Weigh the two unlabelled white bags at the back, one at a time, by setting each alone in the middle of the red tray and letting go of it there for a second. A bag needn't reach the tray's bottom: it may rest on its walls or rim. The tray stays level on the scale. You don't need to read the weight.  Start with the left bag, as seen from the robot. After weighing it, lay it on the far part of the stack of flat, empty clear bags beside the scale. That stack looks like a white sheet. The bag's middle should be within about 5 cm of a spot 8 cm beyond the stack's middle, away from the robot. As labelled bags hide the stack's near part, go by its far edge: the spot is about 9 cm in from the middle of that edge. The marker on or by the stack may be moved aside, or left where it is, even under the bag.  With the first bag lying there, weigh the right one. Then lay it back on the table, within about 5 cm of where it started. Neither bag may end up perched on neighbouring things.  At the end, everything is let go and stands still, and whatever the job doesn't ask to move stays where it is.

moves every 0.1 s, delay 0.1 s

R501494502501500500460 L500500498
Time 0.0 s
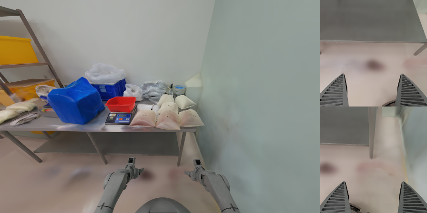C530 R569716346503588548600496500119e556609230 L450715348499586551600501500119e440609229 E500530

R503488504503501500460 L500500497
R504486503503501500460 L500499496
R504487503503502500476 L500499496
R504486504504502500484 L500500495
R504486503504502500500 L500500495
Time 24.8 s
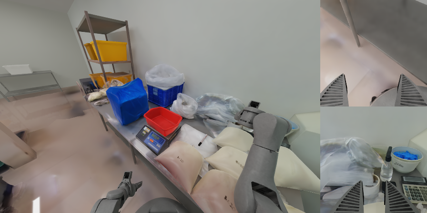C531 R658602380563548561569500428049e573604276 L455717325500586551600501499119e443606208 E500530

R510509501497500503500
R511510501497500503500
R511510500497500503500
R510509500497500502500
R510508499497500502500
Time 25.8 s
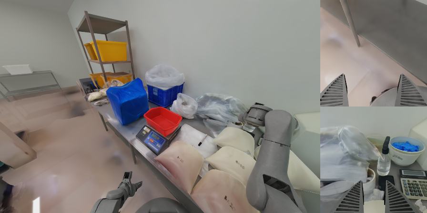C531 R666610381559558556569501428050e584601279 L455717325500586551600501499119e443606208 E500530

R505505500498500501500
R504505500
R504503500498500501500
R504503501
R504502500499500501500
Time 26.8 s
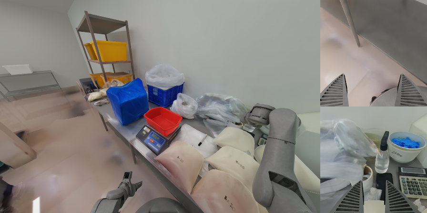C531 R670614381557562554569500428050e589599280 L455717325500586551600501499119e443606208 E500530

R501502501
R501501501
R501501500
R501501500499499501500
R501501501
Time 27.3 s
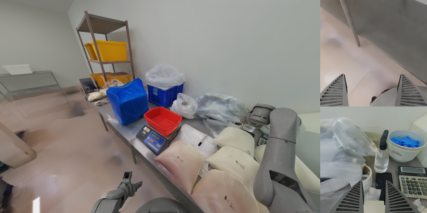C531 R670615381556563554569500428050e589598280 L455717325500586551600501499119e443606208 E500530

R502501500
R501501500
R501501500499500501500
R501502500
hold
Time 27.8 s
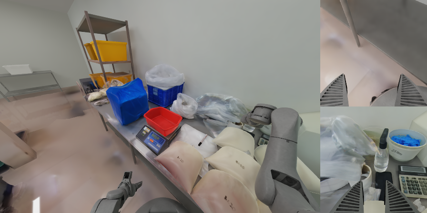C531 R671616381555564553569500428050e591598281 L455717325500586551600501499119e443606208 E500530

hold
hold
hold
hold
hold
R500506501498500502500
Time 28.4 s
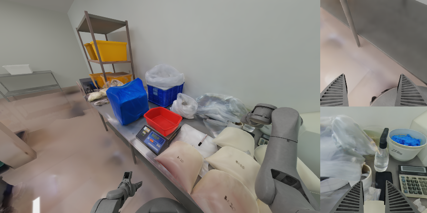C531 R671616381555564553569500428050e591597281 L455717325500586551600501499119e443606208 E500530

R499512502497500503500
R499514502496501504500
R498514503496500504500
R498514502496500504500
R497514502495500504500
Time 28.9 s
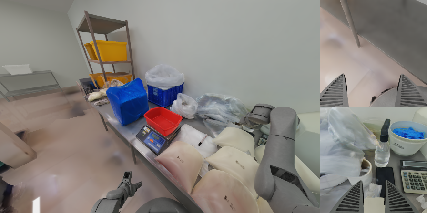C531 R672623382552570550569501427050e591595284 L455717325500586551600501499119e443606208 E500530

R497513503495500504500
R497513503495500504500
R497513503495501504500
R496513503495501504500
R497513502495500504500
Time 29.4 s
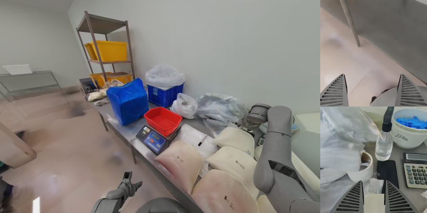C531 R671631383548575545568501427050e592592287 L455717325500586551600501499119e443606208 E500530

R497513502495500504500
R498513502495500504500
R498512502495500504500
R500511502495500504500
R500509503496500504500
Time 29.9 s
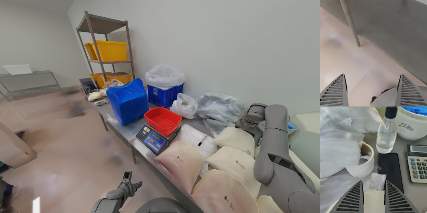C531 R671637384543581540568500426050e594588291 L455717325500586551600501499119e443606208 E500530

R500509503497500504500
R499509503497500503500
R499510503497500502500
R499509503498499502500
R498508503498499502500
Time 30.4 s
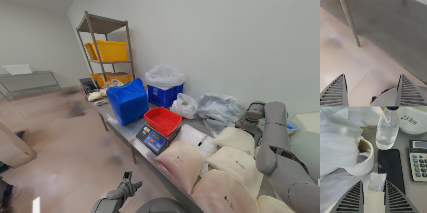C531 R672641385539585535567500426050e597583295 L455717325500586551600501499119e443606208 E500530

R499507502498500502500
R499507502
R500507501498500502500
R500507501e500492506
R500506501
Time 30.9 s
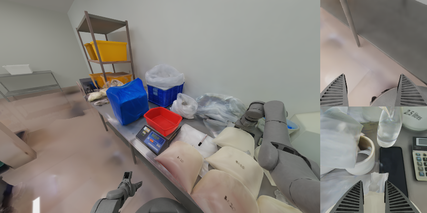C531 R672644385536587533567500426050e599579297 L455717325500586551600501499119e443606208 E500530

R498506501499499501500
R498506500498499502500
R499505500
R500504500
R500504500
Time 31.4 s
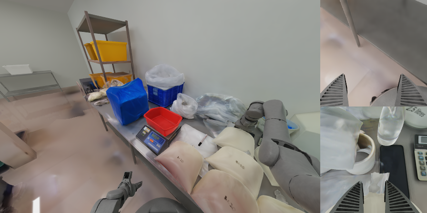C531 R672645386534588532568500426050e600577298 L455717325500586551600501499119e443606208 E500530

R500505500499500501500
R500505500
R500505500
R501505500498500500500
R500505500
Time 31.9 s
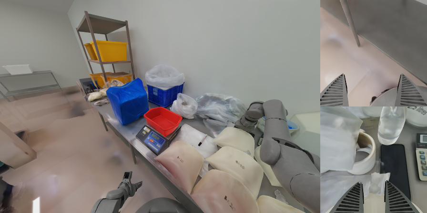C531 R672647386533589531568500426050e600576299 L455717325500586551600501499119e443606208 E500530

R500504500
R500504500499500501500
R500505500
R501504500
R501503499
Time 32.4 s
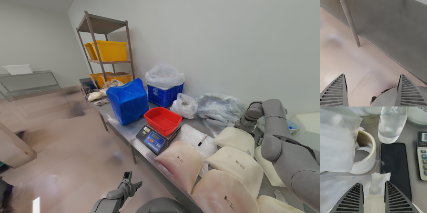C531 R672648386532590530568501426050e601573300 L455717325500586551600501499119e443606208 E500530

R500502499
hold
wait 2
R500501499499500500460
R500501499499500500460
R499501500500499500469
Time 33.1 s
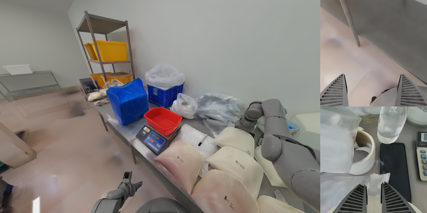C531 R673648386532590529567500426025e601573300 L455717325500586551600501499119e443606208 E500530

R499501500500499500476
R499501500500500500476
R499501500500500500476
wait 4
R503497503501500499490
R507493506502500498490
R508493507502500498490
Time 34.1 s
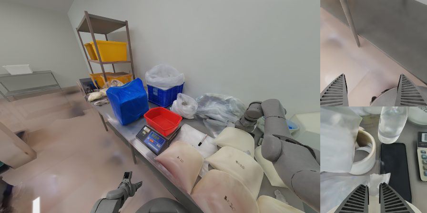C531 R672648387532590530568500427025e601573300 L455717325500586551600501499119e443606208 E500530

R512490508503501497490
R515486510504502496490
R515486509504502496490
R515482508506502494490
R514477506508501492490
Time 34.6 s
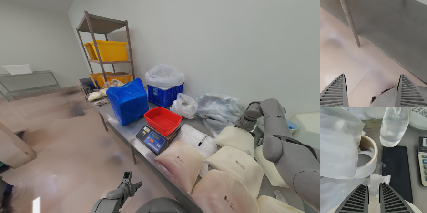C531 R674646389536587533569500428025e601576298 L455717325500586551600501499119e443606208 E500530

R513476505508501492490
R510480504507501493490
R511480503507502493490
R511477503508502493490
R512476504508502492490e502517480
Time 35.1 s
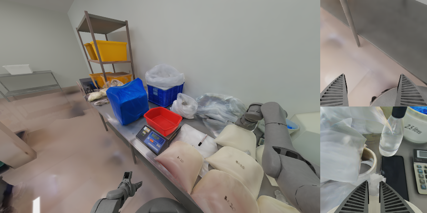C531 R676639390544579542570499428025e600585291 L455717325500586551600501499119e443606208 E500530

R511478504508502493490e503514482
R510477502507502493490
R509475501507501494490
R509474501507501494490
R510473501508502493490
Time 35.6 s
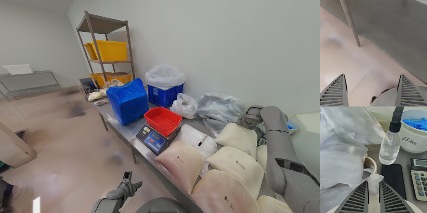C531 R676633391550572549571499429025e599592283 L454717325500586551600501499119e443606208 E500530

R510477501506502495490
R511476501506502495490
R511472501507502494490
R511468501508503493490e495508491
R512465501509503493490e494507492
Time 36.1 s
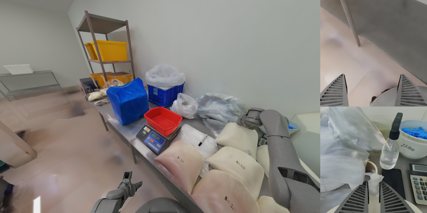C531 R676629390554565553571499430025e598596278 L455717325500586551600501499119e443606208 E500530

R513470502508503495490
R513469502508503495490
R513465502509502493490
R512462502509502493490
R511466499508502493490e497505491
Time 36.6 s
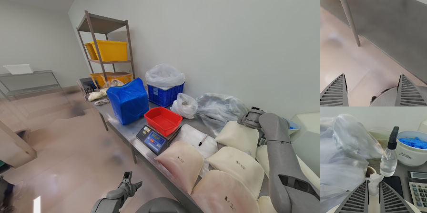C531 R676622391557558558571500430025e596599274 L454717325500586551600501499119e443606208 E500530

R511472499506502494490
R511471499507503494490
R511468499508503494490
R509465500509502493490
R509462501510502492490
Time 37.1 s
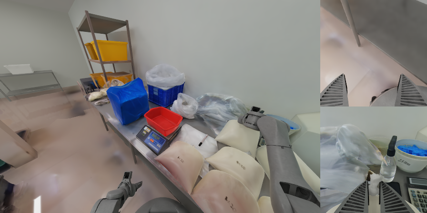C531 R675618390560551561572499430025e595602269 L455717325500586551600501499119e443606208 E500530

R510463501509502493490e493504495
R510461501509502493490e493504496
R509458500510502493490
R510455500511502492490
R510452501512503492490
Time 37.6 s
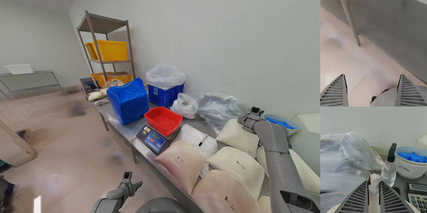C531 R674614390563543565573498431025e593605264 L455717324500586551600501499119e443606208 E500530

R511454501511503493490
R510452502511502493490
R508451502512502492490
R507449502513502491490
R507448501513501492490
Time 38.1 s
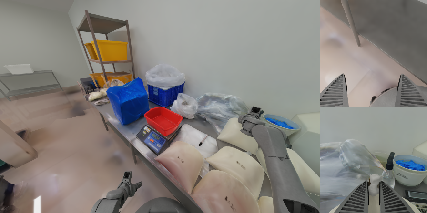C531 R675607390566533567572497430025e592606260 L455717324500586551600501499119e443606208 E500530

R507452501511501493490
R505452501510501494490
R503450501510501495490
R501447500510501495490
R501445500510501495490
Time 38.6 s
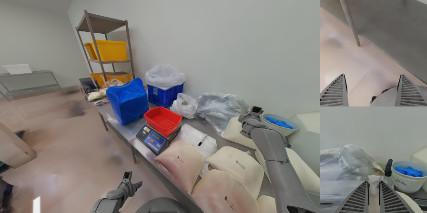C531 R674602389567527569572497431023e592607257 L455718324500586551600501499119e443606208 E500530

R501445500510501495490
R500447499509500495490
R501450499509500495490
R502449499509501495490e497499503
R502448498510501495490e497499503
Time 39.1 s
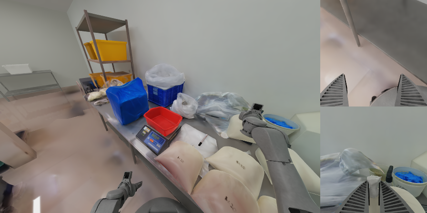C531 R671596389567524570573497432022e592607256 L454718324500586551600501499119e443606208 E500530

R501445498510501495490
R502443497510501495490
R503444496510501495490
R503443496510501495490
R504446496510502495490
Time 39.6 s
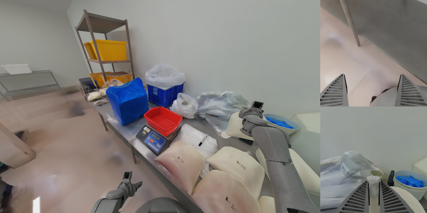C530 R662589391566520572574497433022e585607258 L448717326500586551600501499119e437605209 E500530

R503446496510501495490
R502444496510501495490
R500442496510501494490
R501445495510501495490
R500446495510501495490 B500498506
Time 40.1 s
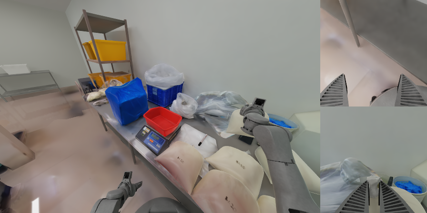C530 R662582389567516572573498432022e586607258 L449717326500586551600501499119e437605209 E500530

R499447496510500495490 B500498506
R500452496509501496490
R500453495508501496490e497498506
R499451494508501495490e496498506
R499450494509501496490
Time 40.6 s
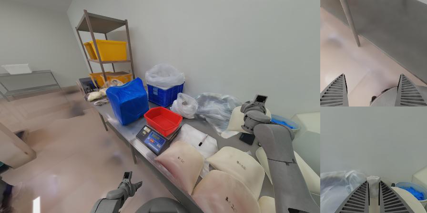C530 R659574390566512574575497433022e585607259 L449717326500586551600501499119e437605209 E500530

R501450493509501496490
R500450493509501496490
R500450492509501495490
R502453492509501496490
R498458492508501496490
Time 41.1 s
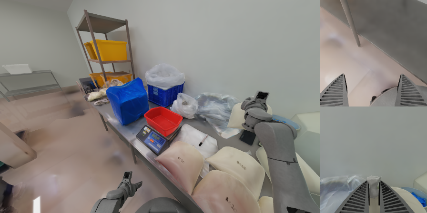C530 R657568390566508575575498434022e584607260 L449717326500586551600501499119e437605209 E500530

R493461491507501497490
R489463491507502497490
R489465492507502497490
R489464492507501497490
R491462490507502497490e487501507
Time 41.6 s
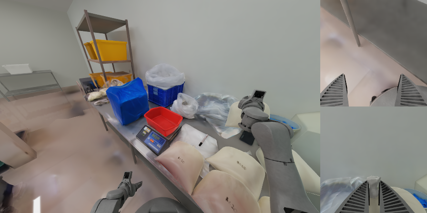C530 R650565389565506576576498435022e582608260 L449717326500586551600501499119e437605209 E500530

R493463489507502497490e485501508
R491465491507501498490
R488465492507501498490
R489465491507501498490
R491463490507502498490
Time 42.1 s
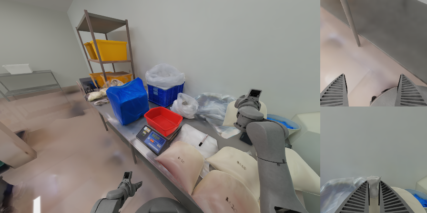C530 R643563389565506576576497435022e576609261 L449717326500586551600501499119e437605209 E500530

R492464489507502498490e485499507
R491465490507502498490e483499507
R491466491507502498490
R490467492507501498490
R491466490507501498490
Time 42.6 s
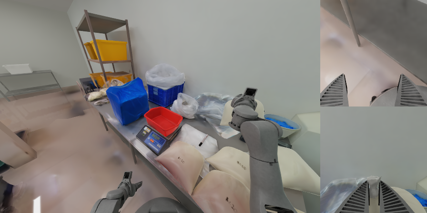C530 R636561388565505576576497435022e571609262 L449717326500586551600501499119e437605209 E500530

R492466488507502498490e486498505
R492467489507502499490e484498506
R490467490507502499490
R488467491507501499490
R492467490507501499490
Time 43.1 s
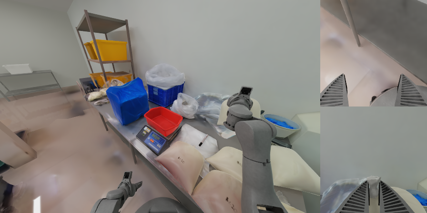C530 R628559387564505576577497436022e565609263 L449717326500586551600501499119e437605209 E500530

R494467489507502498490
R492467489507502498490e485497504
R491468490507502499490e482497505
R490469490507502500490
R489470491506501499490
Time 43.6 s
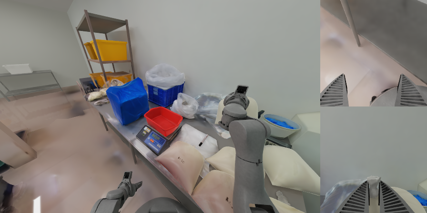C530 R622557386565504576576497435022e560609264 L449717326500586551600501499119e437605209 E500530

R491468490507501499490
R494468488507502499490e487497502
R493469489507502499490e484496502
R491471490507501500490
R488471492506501500490
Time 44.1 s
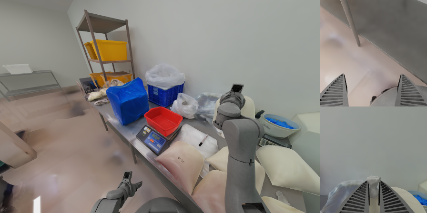C530 R615555385564503576576497436022e554609264 L449717326500586551600501499119e437605209 E500530

R489470491506501499490
R493469489507502499490
R494470488507502499490e485496499
R493472489507502500490e482496499
R491473491507501500490
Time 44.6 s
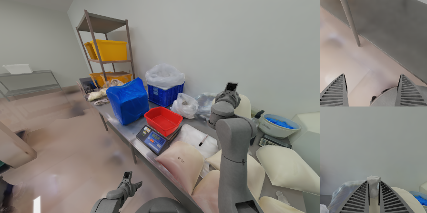C530 R608552383565502576576496435022e550608264 L449717326500586551600501499119e437605209 E500530

R489474492506501500490
R491473490506501500490
R493472489506502500490
R492472490507502500490e484495498
R491472491507501500490e483495497
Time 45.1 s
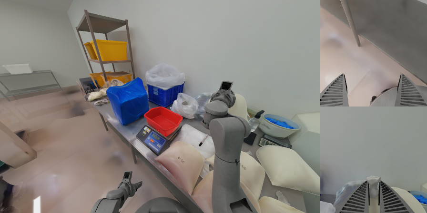C530 R601550383564502577577496436022e545607264 L449717326500586551600501499119e437605209 E500530

R491475492506501500490
R493472491506501500490
R498468488505501500490
R502464485506502500490
R503462484506502501490e489490511
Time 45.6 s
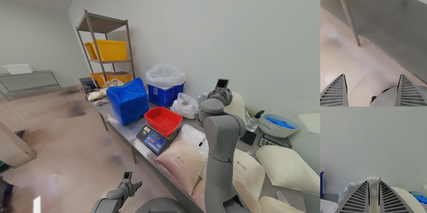C530 R596546381564502577577496436022e540605265 L449717326500586551600501499119e437605209 E500530

R500464486506501501490e488489512
R498465487506501501490
R497466489506501501490
R498465488506501501490
R499470488504500501490e463480497
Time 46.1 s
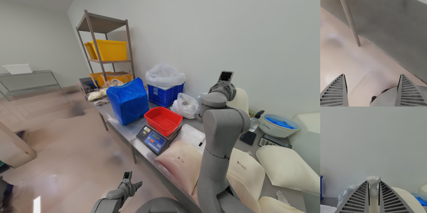C530 R595537377565501576576498435022e533600268 L449717326500586551600501499119e437605209 E500530

R496474490e465478497
R491473492503499501490
R490470493503499501490
R492470492503499500490
R494473491503500500490
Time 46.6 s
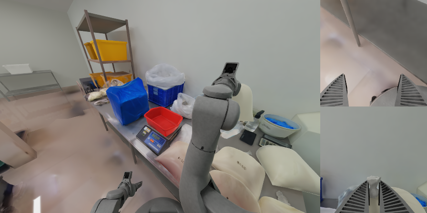C530 R594531373566503575576498435022e521593268 L449717326500586551600501499119e437605209 E500530

R494478494503499500490
R496483497503499500490
R498485496
R499485496
R498485497
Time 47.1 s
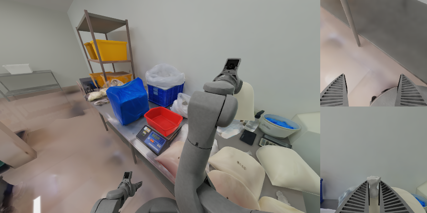C530 R593530373566503575576499434022e518591268 L449717326500586551600501499119e437605209 E500530

R498485497
R498485497
R498486497
R498486497
R498486497
R498486497
R498486496
R498486496
R498486496503500499490 B501503500
R498486496503499499490 B503508501
R498486497503499499490 B504512501
R498487497503499499490 B505517501
R498487497503500499490 B505520501
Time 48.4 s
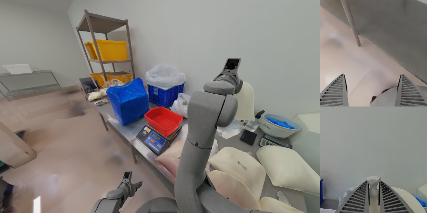C530 R592529373565503576576499435022e517591268 L448717326500586551600501499119e436605209 E500530

R498486497503500499490 B505521502
R498486497503499499490 B505522502
R498486497503499499490 B505522502
R499486496503500499490 B505522501
R500486495503500500490 B506522501
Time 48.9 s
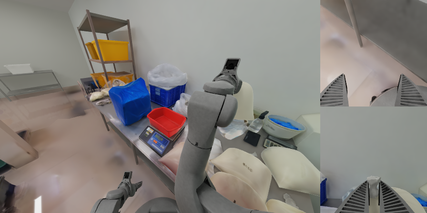C531 R590526370565503576576498435022e515588266 L446714324500586551600501499119e434602207 E500530

R499486495503500499490 B506522501
R498486497503499499490 B506523501
R498486497503500499490 B505523502
R499486496503500500490 B505523502
R499486496503500499490 B505523502
